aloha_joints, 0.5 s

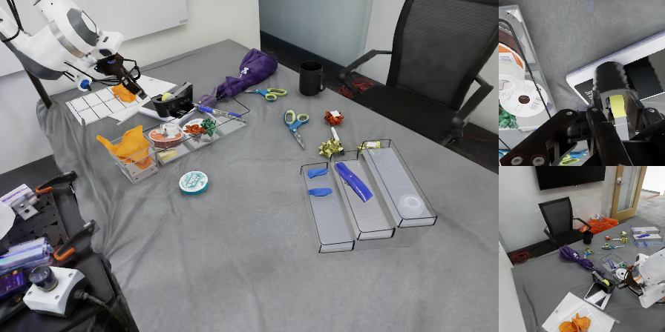R joints 65 22 -40 -141 -47 181 82, 489 243 129, 43 -2 -90, 13 99 4, 29. Camera 265 -723 632, 39 62 -68, 81 -58 -6
[1.129, 0.379, -0.706, -2.467, -0.812, 3.151, 1.431, 0.33]

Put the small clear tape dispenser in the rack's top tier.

[0.743, 0.276, -0.532, -2.549, -0.790, 3.197, 1.196, 0.34]
